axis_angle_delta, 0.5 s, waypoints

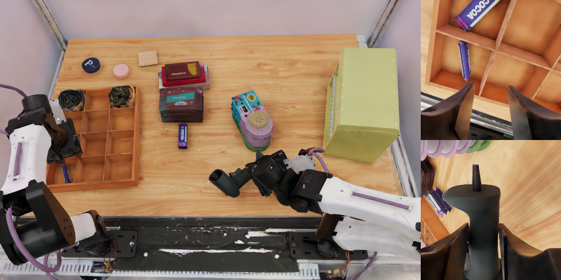R 186 -114 83, 70 16 -70, -58 -44 -68, 35. L 221 399 106, 32 17 -93, 39 -92 -4, 40. Camera -187 -27 936, 48 3 -88, 1 -100 -3

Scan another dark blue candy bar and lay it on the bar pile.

right position: 0.0 0.0 0.0; rotation: -0.98 0.17 -0.14 0.1; gripper: 0.0
left position: -2.0 4.3 -1.3; rotation: -0.91 0.24 0.34 2.4; gripper: 3.9
